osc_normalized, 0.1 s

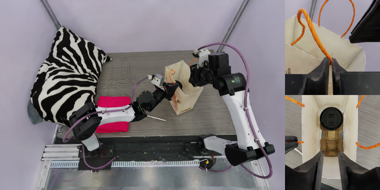R 277 -225 321, 70 28 -65, 37 -93 0, 25. L 266 -142 289, 67 -72 19, -73 -59 36, 4. Camera -170 9 952, 50 2 -87, -1 -100 -3

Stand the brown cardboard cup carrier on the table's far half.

[-0.002, 0.011, -0.058, -0.034, 0.093, 0.003, 0.41, 0.000, 0.000, 0.000, 0.000, 0.000, 0.000, 1.00]
